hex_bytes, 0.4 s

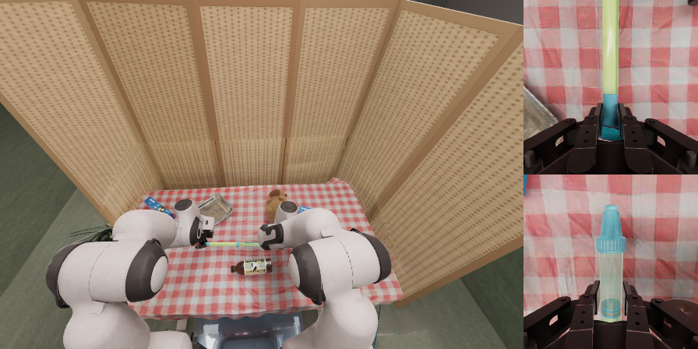R 115 1035 509, -5 100 1, 1 1 -100, 24. L -257 1020 501, 9 100 1, 2 1 -100, 17. Camera 1097, 2 72 69, 100 -3 0

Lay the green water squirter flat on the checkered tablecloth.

A7983780E80B828831FEC7EB7F48517F782B839FFF
